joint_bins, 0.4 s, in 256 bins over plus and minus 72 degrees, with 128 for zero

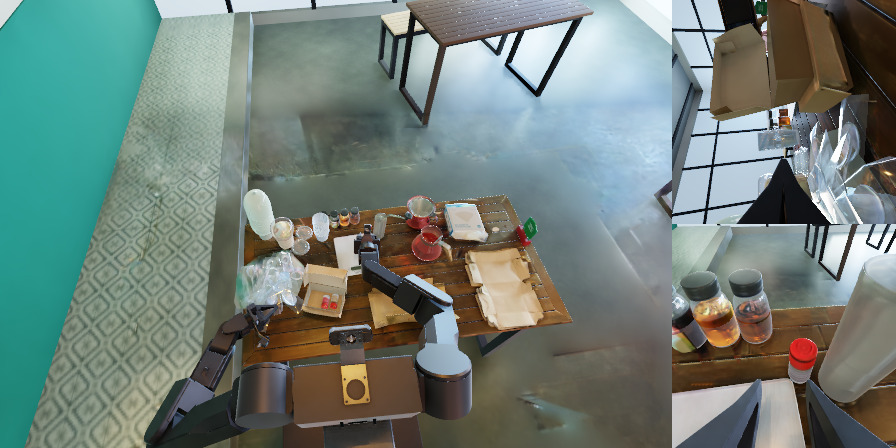R joints -44 15 65 -66 -57 -48 11, 634 -121 58, 90 -6 -43, -6 -100 0, 33. L joints -10 -52 -16 100 -50 8 40, 333 241 111, 50 -85 -18, -9 15 -98, 0. Camera -114 31 1298, 55 -2 -84, -8 -100 -2

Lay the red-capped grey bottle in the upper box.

128 124 126 134 128 124 127 95 128 128 128 128 128 128 128 0
